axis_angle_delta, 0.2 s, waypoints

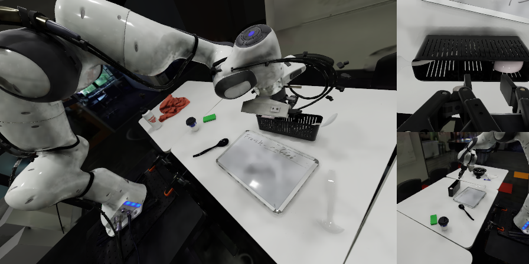R 678 -348 213, 38 3 -92, -7 100 0, 40. Camera 250 -541 610, 30 72 -63, 66 -63 -41

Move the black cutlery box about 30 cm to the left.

position: 1.8 -0.9 -0.5; rotation: 0.27 -0.95 0.19 2.2; gripper: 4.0
